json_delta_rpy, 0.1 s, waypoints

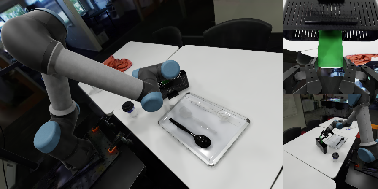R 632 -70 184, 41 71 -57, -87 50 -1, 50. Camera 196 -630 677, 31 72 -62, 66 -63 -40

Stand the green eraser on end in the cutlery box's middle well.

{"arm": {"position": {"x": -1.4, "y": 1.4, "z": -21.0}, "rotation": {"roll": -0.1, "pitch": 1.2, "yaw": -0.3}, "grip": 0.13}}
